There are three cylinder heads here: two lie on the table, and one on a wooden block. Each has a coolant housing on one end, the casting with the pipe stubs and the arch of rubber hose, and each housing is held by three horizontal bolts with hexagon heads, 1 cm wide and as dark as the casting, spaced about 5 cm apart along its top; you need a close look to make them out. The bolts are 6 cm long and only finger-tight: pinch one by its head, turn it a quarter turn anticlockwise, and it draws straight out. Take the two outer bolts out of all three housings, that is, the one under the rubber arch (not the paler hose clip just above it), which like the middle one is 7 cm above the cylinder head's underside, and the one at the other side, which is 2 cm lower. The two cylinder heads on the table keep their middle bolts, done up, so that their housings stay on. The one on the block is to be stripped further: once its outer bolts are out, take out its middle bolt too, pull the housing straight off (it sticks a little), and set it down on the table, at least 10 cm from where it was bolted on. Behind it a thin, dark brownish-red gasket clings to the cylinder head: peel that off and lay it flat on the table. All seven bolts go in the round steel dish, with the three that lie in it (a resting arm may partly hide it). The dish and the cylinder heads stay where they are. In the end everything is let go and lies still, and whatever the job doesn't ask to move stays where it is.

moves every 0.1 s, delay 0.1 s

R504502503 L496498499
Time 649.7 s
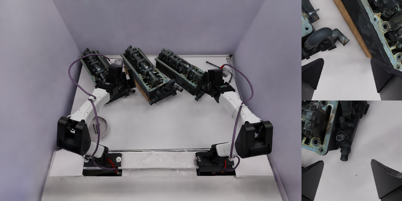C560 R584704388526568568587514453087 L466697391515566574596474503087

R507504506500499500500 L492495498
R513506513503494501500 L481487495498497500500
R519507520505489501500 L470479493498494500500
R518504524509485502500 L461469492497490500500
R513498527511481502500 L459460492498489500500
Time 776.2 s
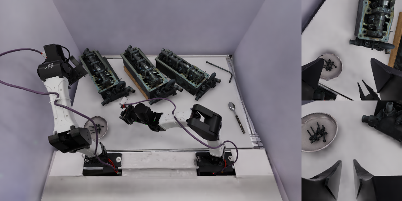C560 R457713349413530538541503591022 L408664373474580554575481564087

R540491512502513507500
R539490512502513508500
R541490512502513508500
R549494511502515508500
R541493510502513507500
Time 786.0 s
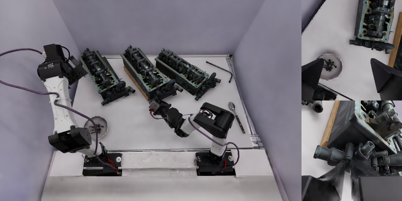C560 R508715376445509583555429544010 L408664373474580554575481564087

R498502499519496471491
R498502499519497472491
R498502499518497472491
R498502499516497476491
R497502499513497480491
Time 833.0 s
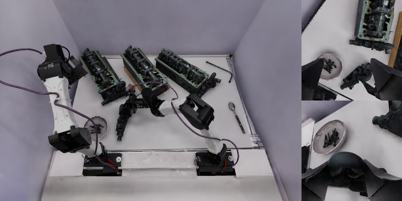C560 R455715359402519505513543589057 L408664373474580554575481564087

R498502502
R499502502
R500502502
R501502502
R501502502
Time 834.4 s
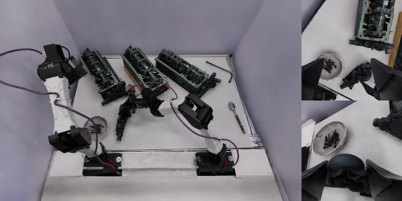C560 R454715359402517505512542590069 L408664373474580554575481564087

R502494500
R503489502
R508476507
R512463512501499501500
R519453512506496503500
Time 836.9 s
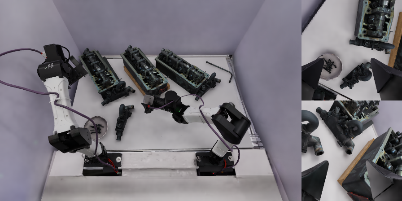C560 R488700370411516542524437574070 L408664373474580554575481564087

R540498513529514493500
R542500514528514492500
R544504515526515491500
R534502513519512493500
R534509513517511492500
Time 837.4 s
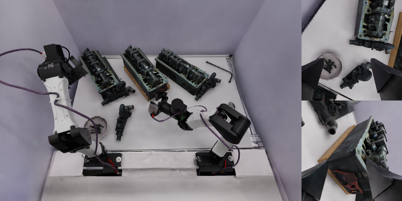C560 R501705374419512558522416549070 L408664373474580554575481564087

R535511513516511491500
R534511510514510492500
R536516512513511489500
R537513513514511489500
R533509512512510491500
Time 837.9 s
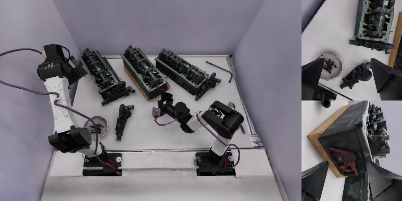C560 R511712379428513569514406532070 L408664373474580554575481564087

R535513513511510489500
R531509512511509490500
R525505510510507492500
R523507510508507493500
R518505509507506494500
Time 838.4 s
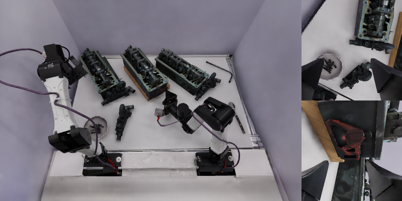C560 R521719385438515577502402521070 L408664373474580554575481564087

R516503508506506495500
R510500510505504498500
R504494511505503501500
R500490512505502503500
R498489510505502504500
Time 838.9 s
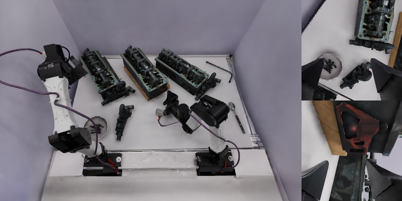C560 R525724388443517580495402517070 L408664373474580554575481564087

R498489509505501504500
R499491508504501504500
R499491507503501504500
R499490507503501505500
R499490506503501505500
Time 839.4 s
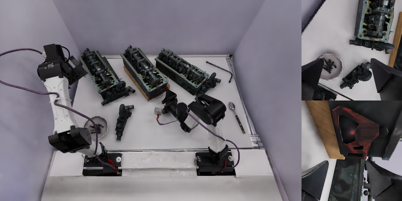C560 R523723391443514581496401514070 L408664373474580554575481564087

R500491505503501504500
R501492503502501504500
R502491503502501504500
R502491502502501504500
R502491502502501504500
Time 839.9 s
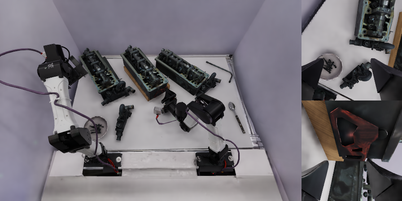C560 R522723392443513581496401513070 L408664373474580554575481564087

R502492502502501503500
R502495502
R502497501
R501498500
hold
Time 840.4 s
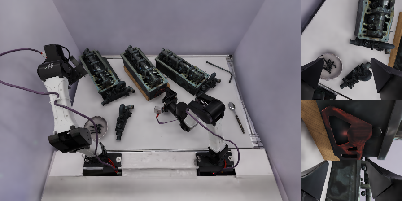C560 R523721392443509582499401510070 L408664373474580554575481564087

hold
hold
R501501502
R502501505
R500502507501500501500
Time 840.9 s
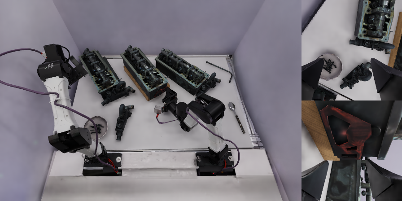C560 R523721392444509582499401511070 L408664373474580554575481564087

R498503508
R495504506
R494504505501498501500
R495501504
R495500504
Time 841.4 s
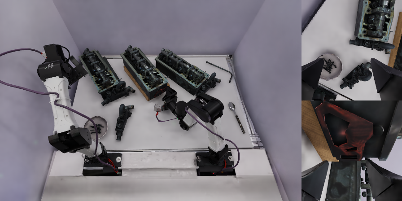C560 R523721395445508583501400510070 L408664373474580554575481564087

R495499503
R494497503
R495498502501498501500
R495500501
R496502500
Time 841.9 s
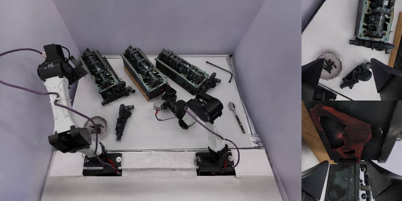C560 R522720397445506583502400508070 L408664373474580554575481564087

R496502500
R496502500
R496502500
R497502500
R498502499
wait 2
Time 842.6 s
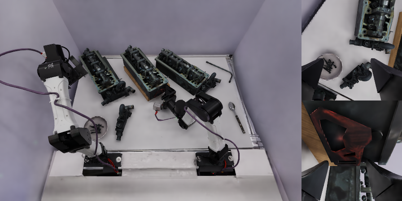C560 R521721397443506582502400508070 L408664373474580554575481564087

hold
hold
R500500500501500500460
R500500500501500500460
R500500501501500500460
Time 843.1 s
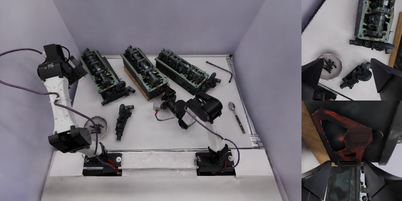C560 R521721397443506582502400508053 L408664373474580554575481564087

R500499501501500500460
R500499501501500500460
R500499501501500500460
R501499499500500499490
R503499496
R506498492499501499490
R508498489498501498490
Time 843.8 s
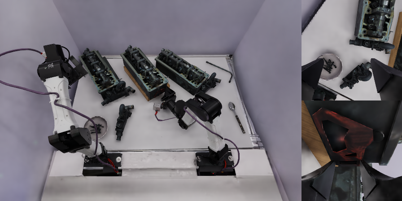C560 R521721397443505582502400508046 L408664373474580554575481564087

R512495483496500497490
R516493479494501495490
R517488478494501495490
R516484479494501496490
R512488485491502493490
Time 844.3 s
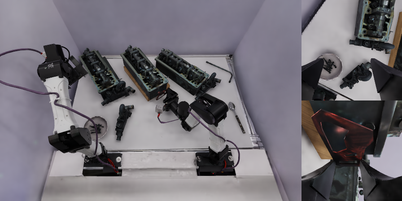C560 R525717392442508581500401510046 L408664373474580554575481564087

R509496488487502490490
R506508491482502486490
R506520492478502483490
R505533491474501480490
R506539488471501479490
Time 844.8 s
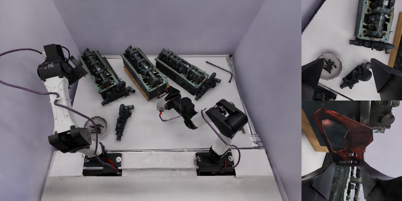C560 R527712390444521580493402520046 L408664373474580554575481564087

R508541484470501478490
R510539481470501478490
R511534479470501479490
R512530476470501479490
R514525473470501479490
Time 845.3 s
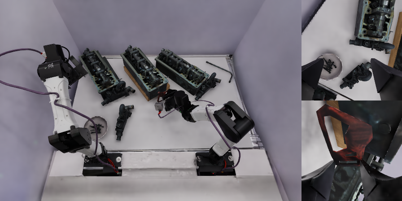C560 R527721389452553570473416546046 L408664373474580554575481564087

R516521470470501479490
R519519466470501479490
R521519463470501479490
R523521459469501478490
R525523456467500478490
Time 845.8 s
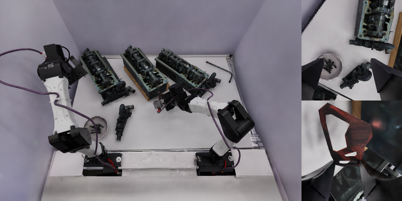C560 R530723385465577553461436567046 L408664373474580554575481564087

R526524452466500477490
R528523449466500477490
R528519449468500478490
R528516450469500479490
R525515453472499482490
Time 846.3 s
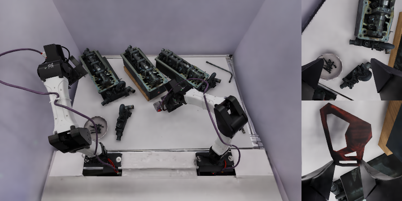C560 R535728378482594529452466581046 L408664373474580554575481564087

R523514456475499483490
R521516460479499486490
R518517465482499488490
R514512470486499491490
R511511474489499493490
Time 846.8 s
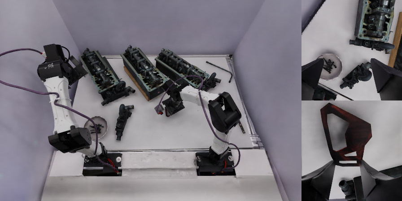C560 R539733371494599511449488585046 L408664373474580554575481564087

R510509477490499494490
R509508478491499494490
R510511477491499494490
R510512477491499494490
R510510478492499495490
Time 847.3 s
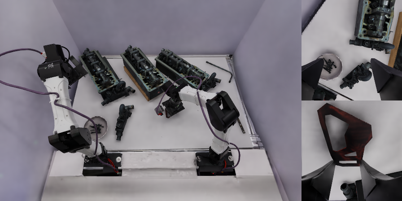C560 R540735371495600508449490586046 L408664373474580554575481564087

R510512478492499495490
R510513477492499494490
R511514476491499494490
R511514476491499494490
R511511476491499494490
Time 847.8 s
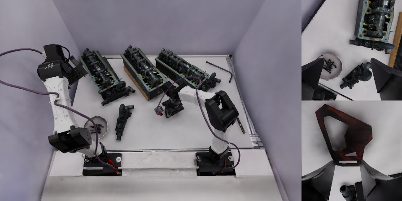C560 R539737371495599509449490586046 L408664373474580554575481564087

R511509476492499494490
R511508476492499494490
R511508476492499494490
R512508476492499494490
R511506477492499495490
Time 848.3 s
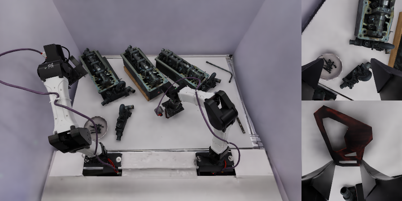C560 R539738370496600508449491586046 L408664373474580554575481564087

R509503483494500496490
R507501488495500497490
R506500490496500497490
R506500490496500497490
R506500490496500497490
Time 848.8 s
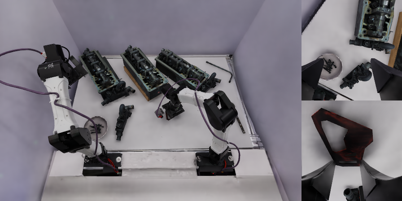C560 R541740367498600505449495586046 L408664373474580554575481564087

R504500494497500499490
R499499503
R496498508503500502490
R496498509503500502490
R496498509503500502490
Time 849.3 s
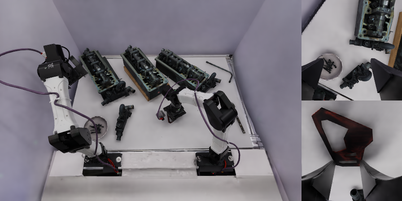C560 R543740363502600499448502586046 L408664373474580554575481564087

R496498508503500502490
R496498508503500502490
R496498508503500502490
R497498507503500502490
R498498505
R497498505
R497498504
R497498504502500501514
R497498504502500501513
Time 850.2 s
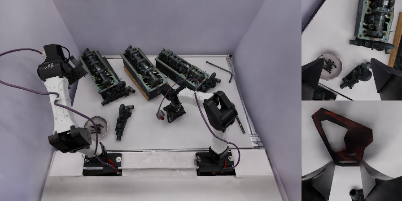C560 R542740363501600499448501586046 L408664373474580554575481564087

R498497504502500501529
R500497501500500500518
R502492498499500499512
R503489496
R504476494502500501506
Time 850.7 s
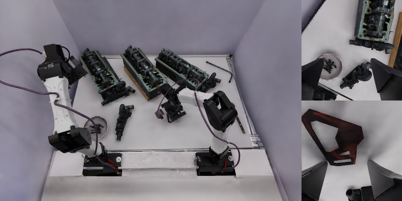C560 R541739366498600503448497586074 L408664373474580554575481564087

R506464492505500502507
R508453489508500504512
R512450485508500504507
R515462480505500501505
R516474478502501499500
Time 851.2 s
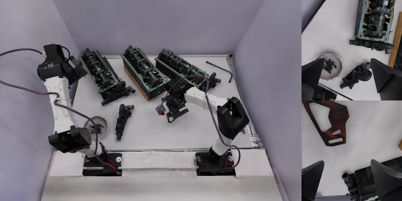C560 R540723367489598516450481584086 L408664373474580554575481564087

R514488479499501496500
R512496481497500495500
R510502484496500495500
R509505486496501495500
R507505488496501496500
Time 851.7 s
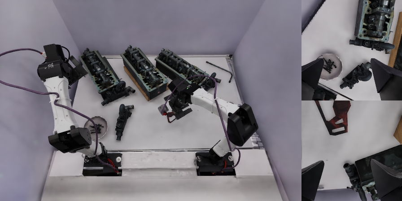C560 R542716365488597519450477583086 L408664373474580554575481564087

R507505489497501496500
R506504489497501496500
R506504490497500497500
R505504490497500497500
R505504492498500498500
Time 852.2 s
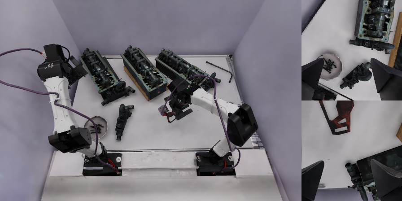C560 R543716363490598518449479584086 L408664373474580554575481564087

R503503495
R502501498
hold
hold
hold
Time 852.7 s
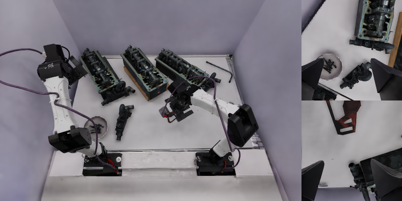C560 R544717362491598516449482584086 L408664373474580554575481564087

hold
hold
hold
hold
hold
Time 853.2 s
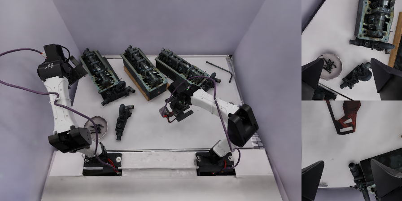C560 R544717362491598516449482584086 L408664373474580554575481564087

hold
hold
hold
hold
hold
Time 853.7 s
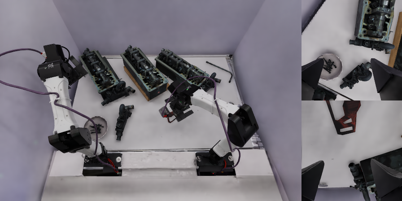C560 R544717362491598516449482584086 L408664373474580554575481564087

done
